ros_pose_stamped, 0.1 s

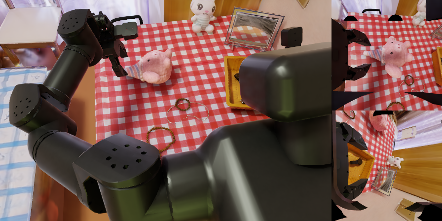R 484 -243 151, 82 10 -56, 14 -99 2, 108. L 588 240 96, 21 -23 -95, -96 13 -25, 73. Camera -88 208 807, 53 -10 -84, -19 -98 1
right_pose: {position: {x: 0.4835, y: -0.2428, z: 0.1510}, orientation: {x: -0.882, y: -0.067, z: -0.466, w: 0.024}}
right_gripper: {position: 0.1078}
left_pose: {position: {x: 0.5877, y: 0.2397, z: 0.0960}, orientation: {x: -0.640, y: 0.752, z: -0.159, w: 0.005}}
left_gripper: {position: 0.0730}

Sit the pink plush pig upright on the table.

left_pose: {position: {x: 0.6016, y: 0.2392, z: 0.0924}, orientation: {x: -0.598, y: 0.791, z: -0.129, w: 0.012}}
left_gripper: {position: 0.0724}
